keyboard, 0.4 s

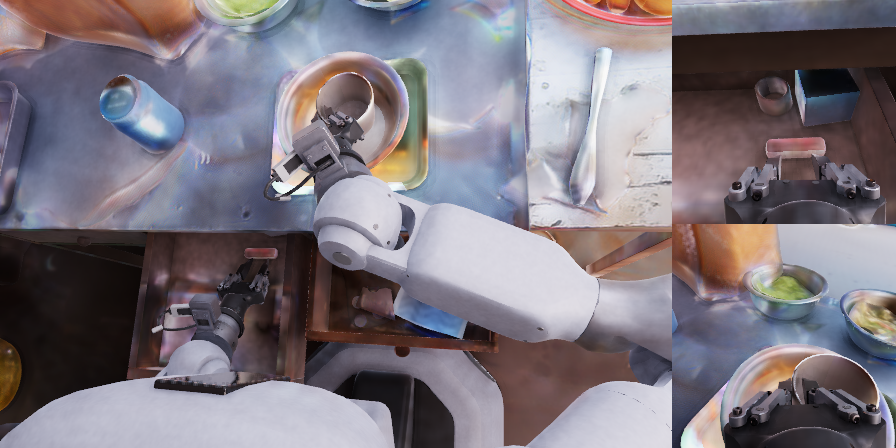R -207 713 355, -30 57 76, 89 -13 44, 13. L -425 995 174, 4 70 72, 100 0 -6, 35. Camera 1059, -25 94 23, 97 25 0

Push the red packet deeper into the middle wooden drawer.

R> a13 f7 w5 x13 L> s1
